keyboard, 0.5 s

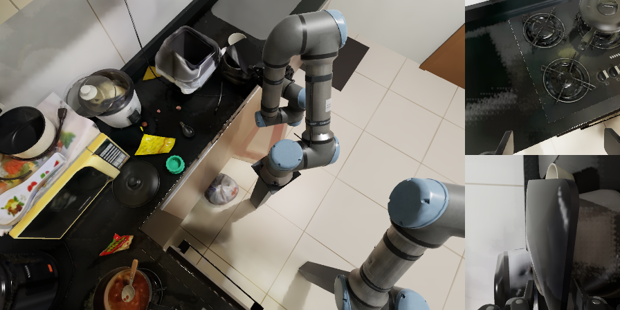R 90 961 759, -70 25 67, 19 97 -17, 40. L 262 669 -449, -41 89 -22, -56 -5 83, 88. Camera 1072, 0 94 33, 100 0 0

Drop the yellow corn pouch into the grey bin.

R> d5 r12 s43 i3 q9 l7 z41
